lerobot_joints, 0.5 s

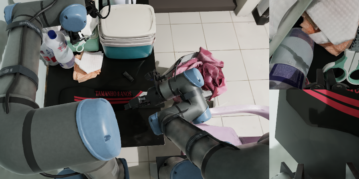R joints -70 -91 -148 -19 142 8, 292 -21 120, -15 78 -61, 22 -58 -79, 50. L joints -82 -105 -90 -79 103 57, 570 209 221, -11 21 -97, -78 -63 -5, 6. Camera 67 -6 975, 34 -4 -94, -6 -100 2
{"right_j1.pos": -70.1, "right_j2.pos": -91.5, "right_j3.pos": -148.3, "right_j4.pos": -18.7, "right_j5.pos": 141.6, "right_j6.pos": 7.9, "right_grip.pos": 57, "left_j1.pos": -82.3, "left_j2.pos": -104.9, "left_j3.pos": -90.2, "left_j4.pos": -79.5, "left_j5.pos": 103.3, "left_j6.pos": 56.9, "left_grip.pos": 6}

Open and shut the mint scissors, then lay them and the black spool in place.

{"right_j1.pos": -70.1, "right_j2.pos": -91.5, "right_j3.pos": -148.3, "right_j4.pos": -18.7, "right_j5.pos": 141.6, "right_j6.pos": 7.9, "right_grip.pos": 57, "left_j1.pos": -87.6, "left_j2.pos": -127.0, "left_j3.pos": -63.8, "left_j4.pos": -85.0, "left_j5.pos": 116.3, "left_j6.pos": 69.6, "left_grip.pos": 0}
